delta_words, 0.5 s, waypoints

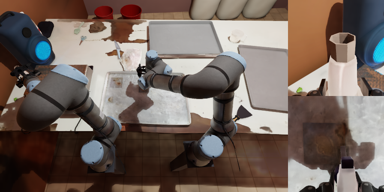R 48 997 687, 0 100 0, 1 0 100, 33. L -735 761 584, -68 42 60, 66 0 75, 58. Camera 1024, 0 87 50, 100 0 0

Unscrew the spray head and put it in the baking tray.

R right 0 tipaway 0 close 33 L left 1 down 7 tipaway 0 close 39
